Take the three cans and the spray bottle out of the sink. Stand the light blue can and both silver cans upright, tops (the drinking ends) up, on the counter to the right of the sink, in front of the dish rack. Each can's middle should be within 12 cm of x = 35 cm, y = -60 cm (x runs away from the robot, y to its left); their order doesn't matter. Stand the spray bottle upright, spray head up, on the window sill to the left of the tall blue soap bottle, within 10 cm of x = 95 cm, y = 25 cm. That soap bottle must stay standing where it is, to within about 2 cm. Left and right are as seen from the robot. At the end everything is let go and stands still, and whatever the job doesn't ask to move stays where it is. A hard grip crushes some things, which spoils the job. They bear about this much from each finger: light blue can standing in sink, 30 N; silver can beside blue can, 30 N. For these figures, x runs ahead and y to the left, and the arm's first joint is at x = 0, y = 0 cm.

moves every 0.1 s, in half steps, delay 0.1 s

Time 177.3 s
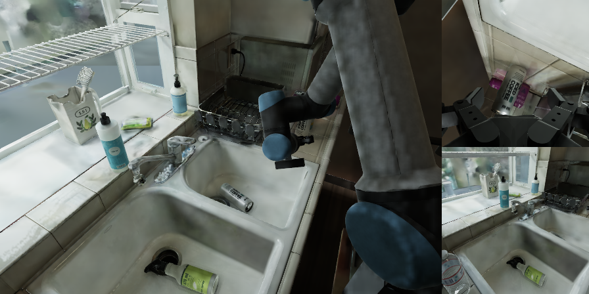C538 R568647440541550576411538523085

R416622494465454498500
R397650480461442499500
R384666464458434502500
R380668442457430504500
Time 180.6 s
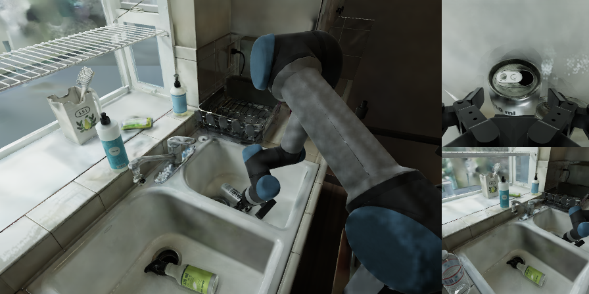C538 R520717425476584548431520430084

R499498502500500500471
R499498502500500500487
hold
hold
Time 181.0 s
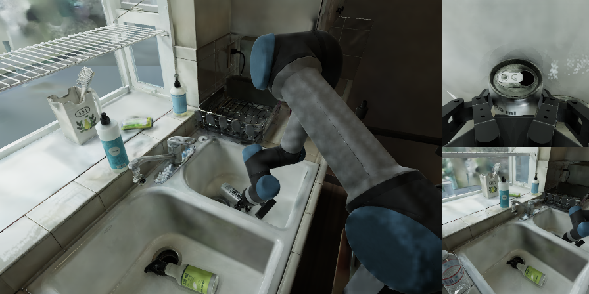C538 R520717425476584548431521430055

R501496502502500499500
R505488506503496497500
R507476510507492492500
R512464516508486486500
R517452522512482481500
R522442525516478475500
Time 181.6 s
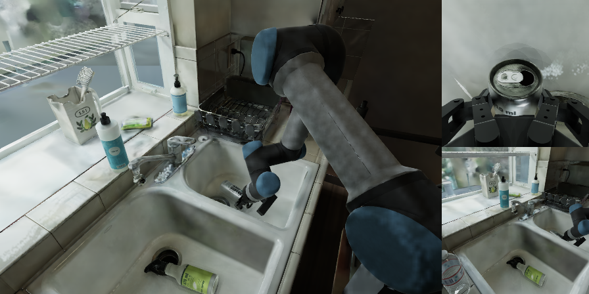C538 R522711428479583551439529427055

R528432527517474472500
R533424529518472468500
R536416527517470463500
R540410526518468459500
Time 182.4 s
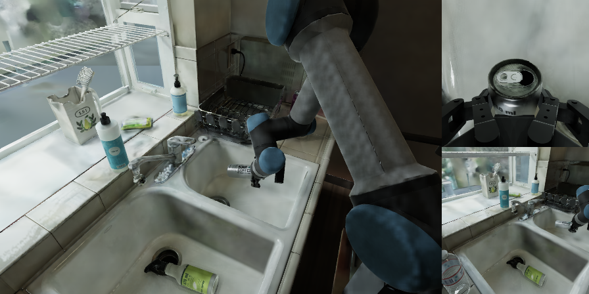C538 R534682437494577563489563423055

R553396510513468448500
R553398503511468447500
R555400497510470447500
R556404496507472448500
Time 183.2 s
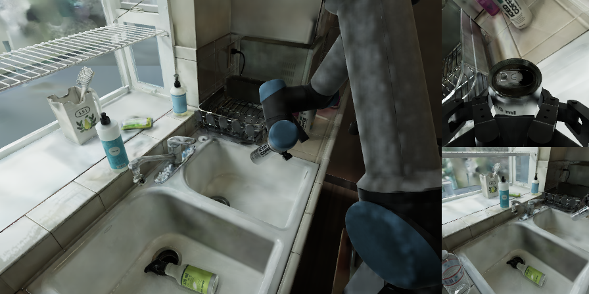C538 R553644436516565575561553441055

R542436483499484460500
R538444484498486464500
R532452484499488468500
R527464485499492475500
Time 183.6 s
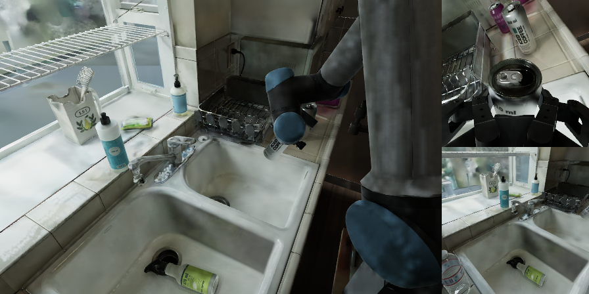C538 R559634434523561576575538447055

R522474490499494483500
R515486492499496489500
R507494496
R503500497
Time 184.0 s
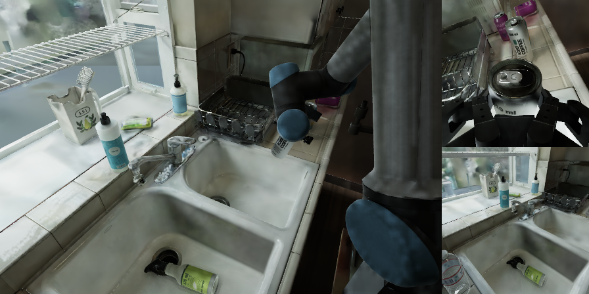C538 R562629432526558577581530450055

hold
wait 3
R508504517499500496500
R524512559498498487500
R548526614495494474500
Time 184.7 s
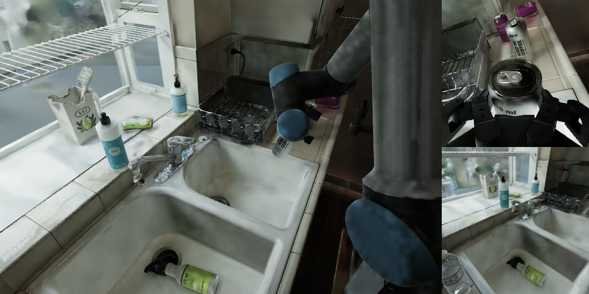C538 R564629436528558577582527450055

R575540649492494464500
R590548656490494462500
R590546633489496466500
R566534588493496475500
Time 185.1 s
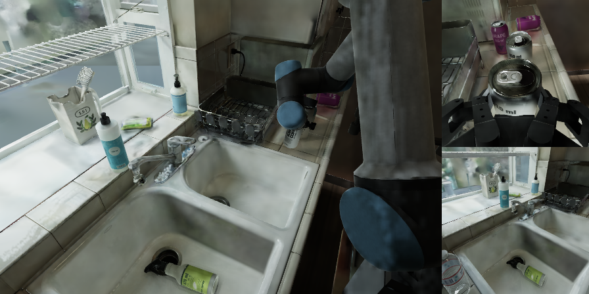C538 R576635460536554576588508452055

R532520539495498488500
R510510507
R502506499
R502506501
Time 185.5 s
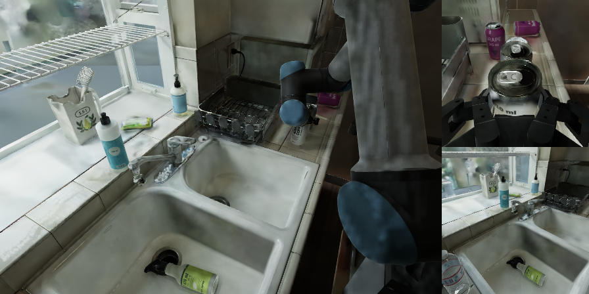C538 R582638468539553575589500453055

R502506501
R502506499
R502504499
hold
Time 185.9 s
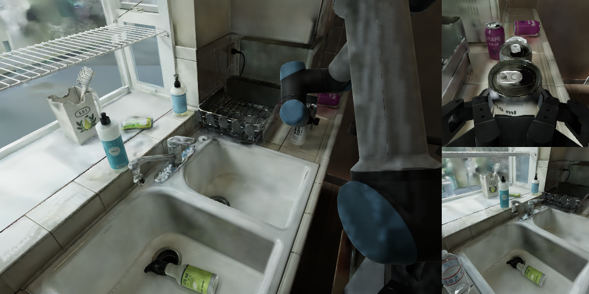C538 R582638468539553575588500453055

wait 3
R500510500
R500526500
R500532500
R499520502
R499506502
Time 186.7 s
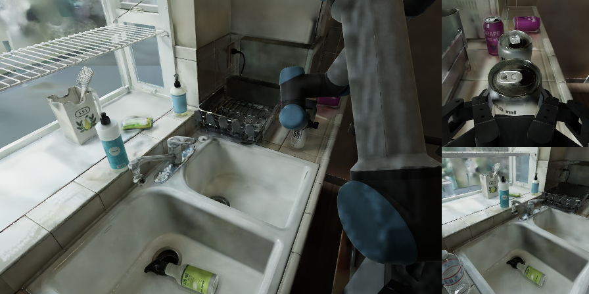C538 R582642467539554575588500453055

hold
hold
hold
R500500500500500500530
R500498500500500500530
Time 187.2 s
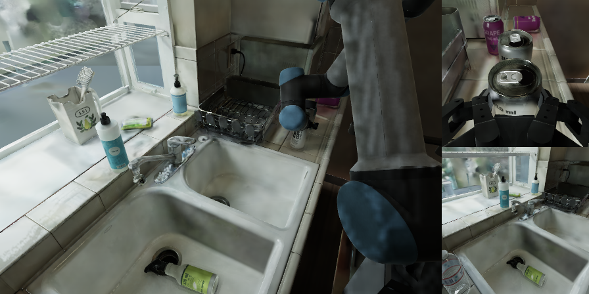C538 R582643468539554575588500453055

R500498500500500500529
R500500500500500500516
hold
hold
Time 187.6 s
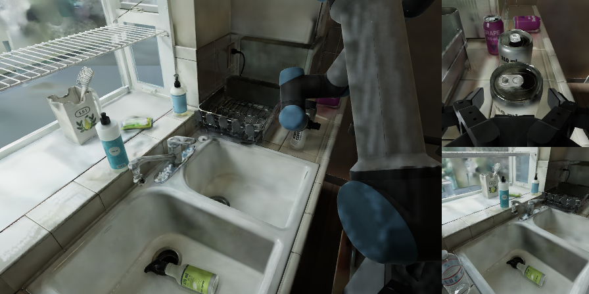C538 R582643468539554575588500453085

hold
R490502491497498497500
R469512464488490490500
R440524422473480478500
R415534377458468465500
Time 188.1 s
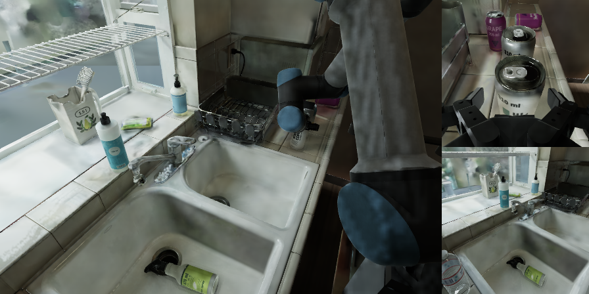C538 R579644464539556574590494457085

R400532337448458451500
R399528305438446440500
R410516282433436430500
R431500267429428421500
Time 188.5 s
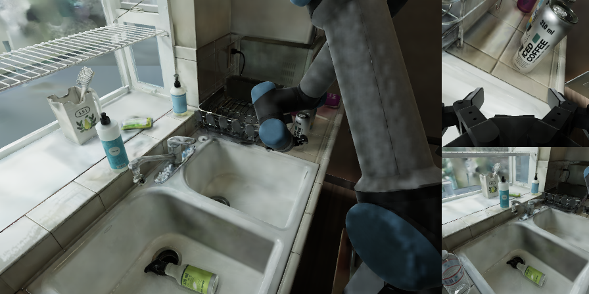C538 R562651433539567563589456492085

R455478264432422413500
R479458275433418409500
R500440294436414406500
R515426321440416407500
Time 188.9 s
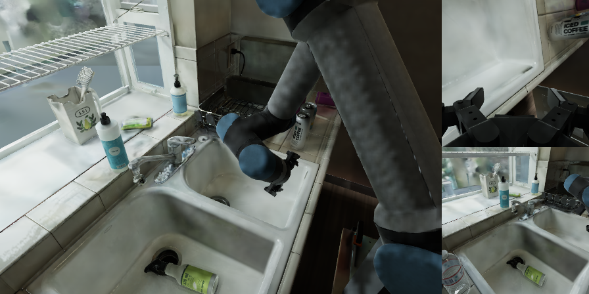C538 R554647391549569554542427555085

R524418349447418409500
R525414378454426416500
R524418405464434425500
R520428431471446435500
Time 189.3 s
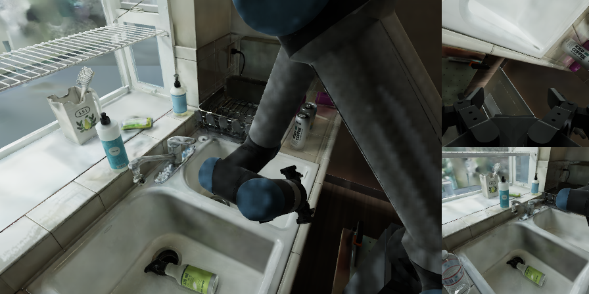C538 R559633364557557559469448580085

R514444452481458451500
R508464473488474469500
R501482488496488486500
R501494498
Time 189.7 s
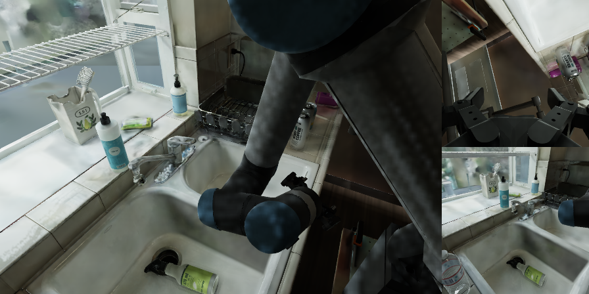C538 R561623355557548567438472573085

hold
hold
hold
hold
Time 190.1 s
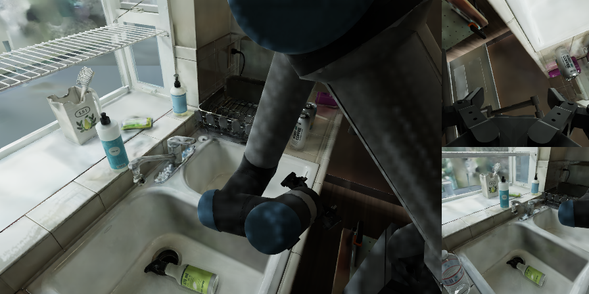C538 R561623355557548567438472573085

R494504500499500502500
R476522503500504508500
R447548509499508516500
R421578512499514525500
R398600514499516531500
R378622512498520537500
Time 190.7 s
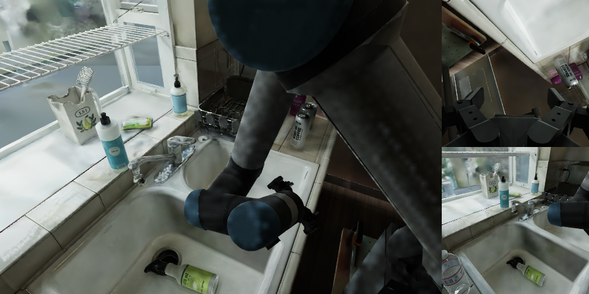C538 R548635358554556563448464577085

R362636509496524541500
R353650505495528544500
R349658497495530546500
R347662488493532546500
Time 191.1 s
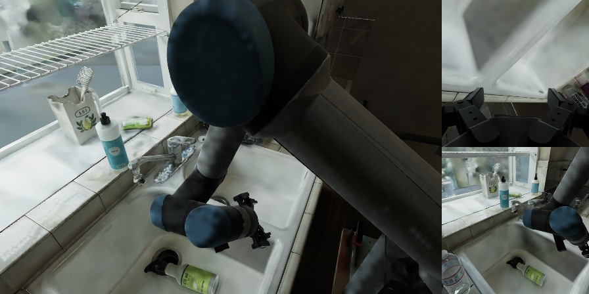C538 R525658359547569554469455584085

R347662480491534543500
R354658474490534541500
R365650469489532538500
R379636464487530536500
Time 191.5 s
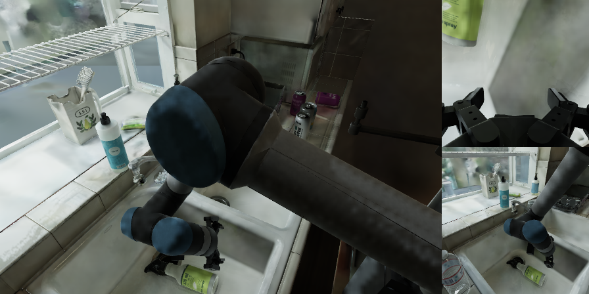C538 R494690355534585540504456590085

R394622463487528531500
R411604463488526526500
R431586465490522520500
R452562471492516514500
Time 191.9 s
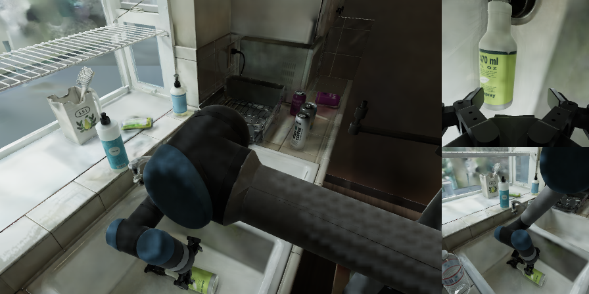C538 R476710349524593528527466590085

R472540481493510508500
R488518490
R499508496
R503504497
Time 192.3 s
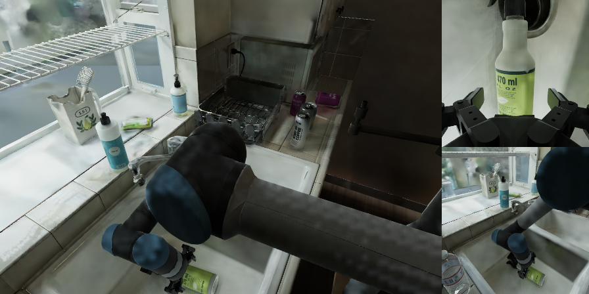C538 R472714347521595525532469590085

R502504499
R501504498
R501504498
R502502499
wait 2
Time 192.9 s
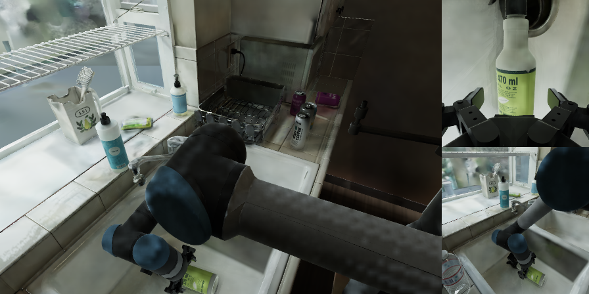C538 R473715347521595525532469590085

hold
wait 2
R504528507
R517580522501498502500
R523600528
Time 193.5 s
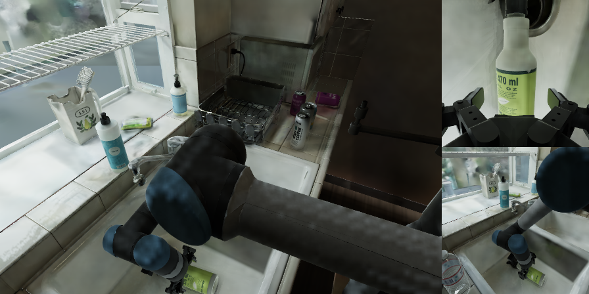C538 R474720348521595525532470590085

R518566518
R507520506
hold
hold
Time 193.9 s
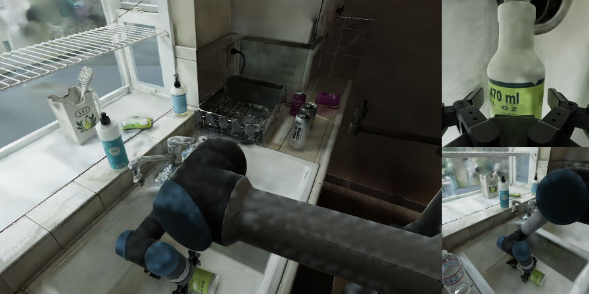C538 R476728350520595525531470590085

hold
R502500501500500500460
R502500501500500500460
R502500501500500500460
R499498502500500500472
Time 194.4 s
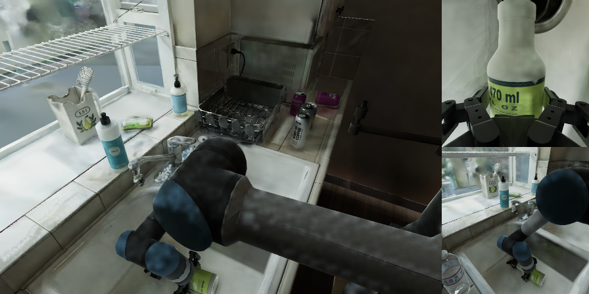C538 R476728350520595525531469590064

R499498502500500500476
R499498502500500500476
R493494502501500502476
R479478500506498508490
R457454498512494516490
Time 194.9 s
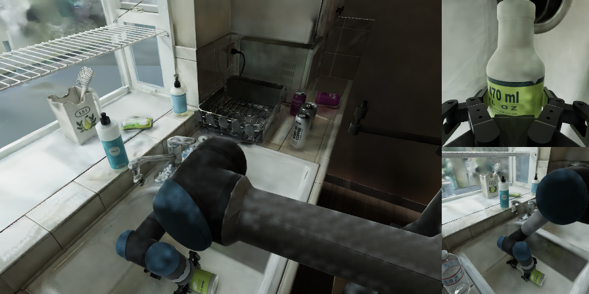C538 R475727350519595526531469590064

R435426493518490524490
R419400486522488531490
R407374475526488539490
R404348464529488544490
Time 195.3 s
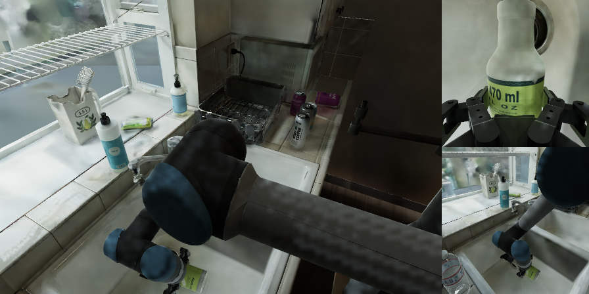C538 R465715348503593537531464588064

R408328452529486550490
R419312443528486554490
R433300430527488558490
R452294423525490557490
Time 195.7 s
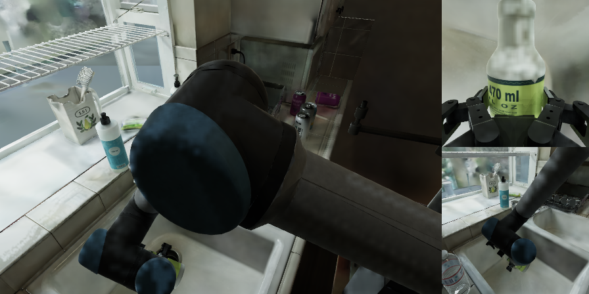C538 R448680338467578553538459583064

R472294417520490558490
R493300419517490557490
R509312419513492554490
R523330428511494549490
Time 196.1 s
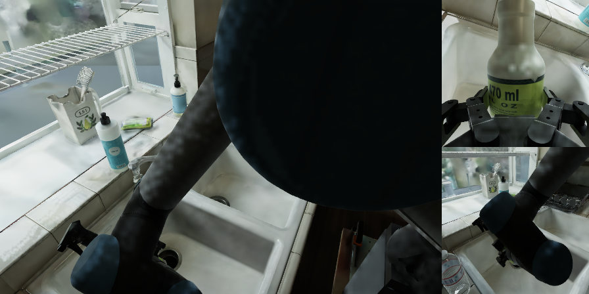C538 R446649325443558558546464581064

R531352436508494544490
R534380449506496537490
R530410461502496528490
R519444477501498517490
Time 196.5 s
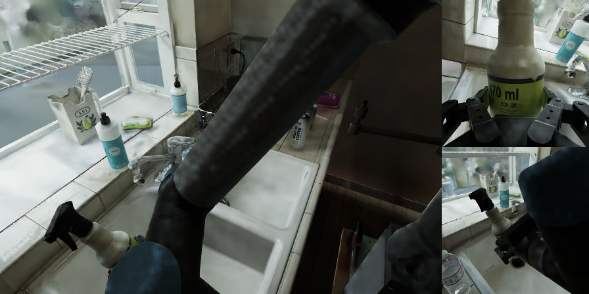C538 R452622314428537559552473581064

R508472488500498508490
R500490494
R499494496
R499494498
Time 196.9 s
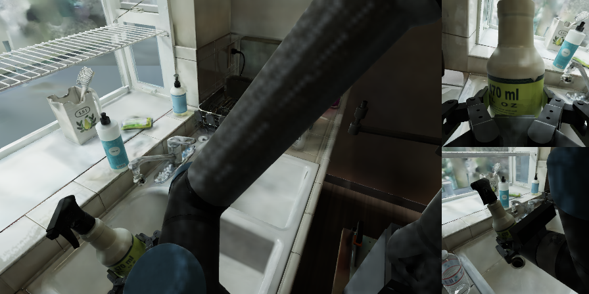C538 R453619313426534558552475581064

R499494498
R501496498
hold
hold
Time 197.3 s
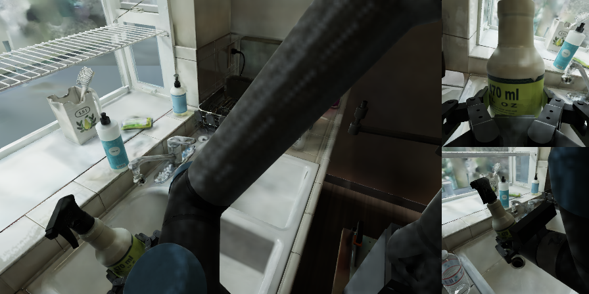C538 R453619312426534558552475582064

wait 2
R489500503
R457500510499502504490
R414502523498502508490
R374508540496502513490
R343512558497502516490
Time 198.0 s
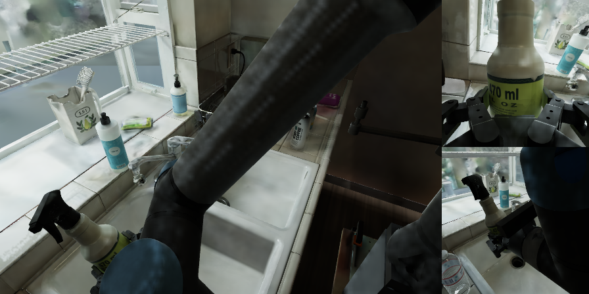C538 R440618315425531558554479582064

R324514575496504520490
R313516589496506520490
R316518602496504522490
R325520611498504522490
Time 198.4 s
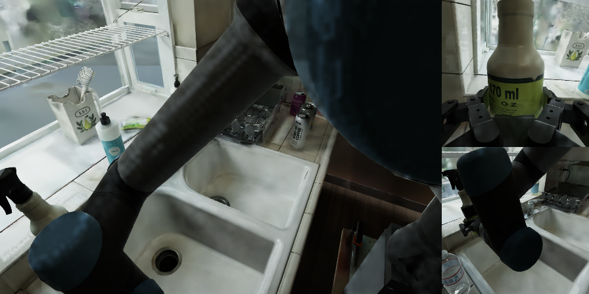C538 R406619330422522559558488581064

R340520618498504522490
R364522616499504518490
R387520608499504516490
R414520595502502515490
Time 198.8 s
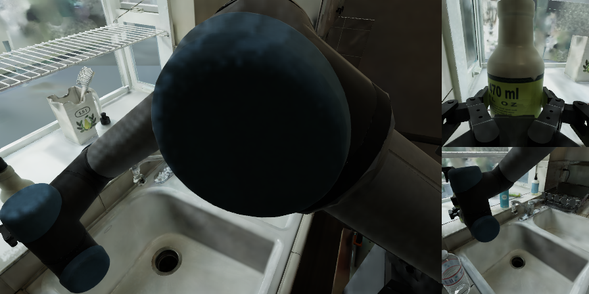C538 R379621350421512560561497580064

R438516576501502511490
R464516550500502506490
R486514525
R499512510
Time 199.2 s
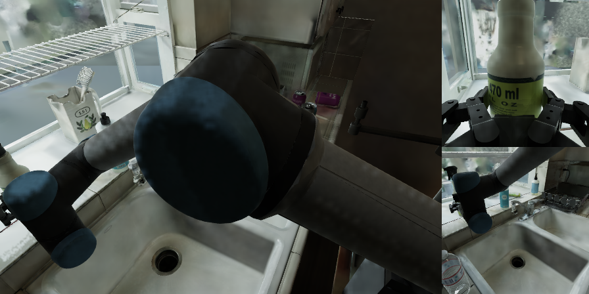C538 R370622360421506561561501579064

R503512505
R503510505
R502510507
R503506505
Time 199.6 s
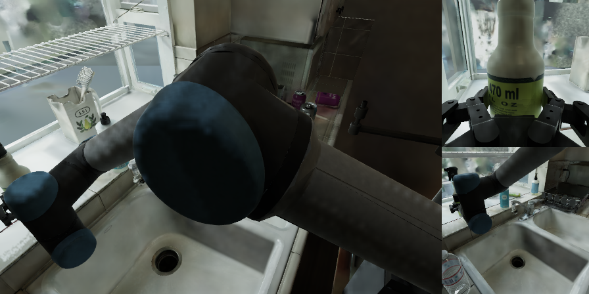C538 R370623360421507561562501579064

R501504502
hold
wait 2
R500512500
R500530500
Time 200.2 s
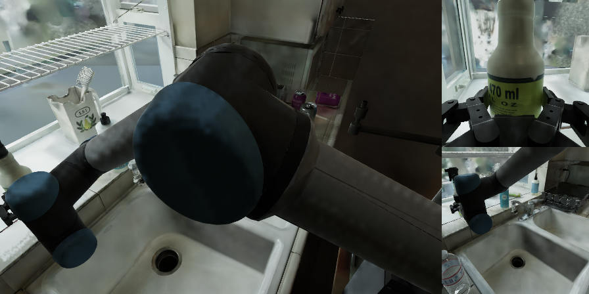C538 R370623360421507562562500579064

R500536500
R500522500
R500506500
hold
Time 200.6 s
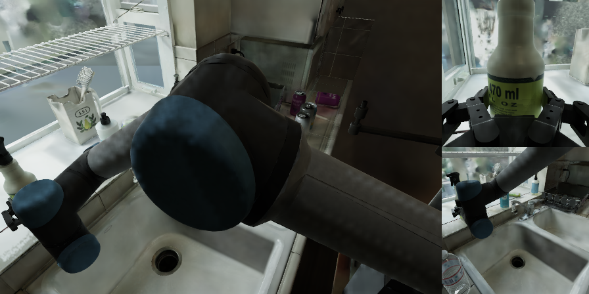C538 R371628360421507562562500579064

hold
hold
R500500500500500500521
R500498500500500500521
R500498500500500500521
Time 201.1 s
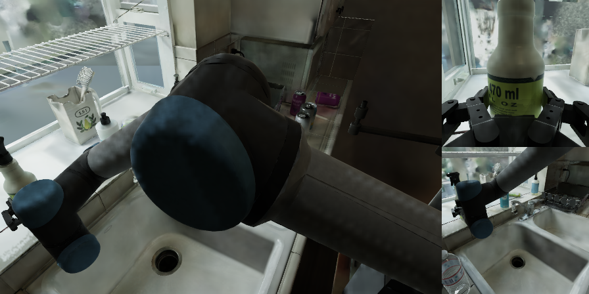C538 R371628360421507562562500579071

R500498500500500500513
R500498500
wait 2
R509498490
R538496463
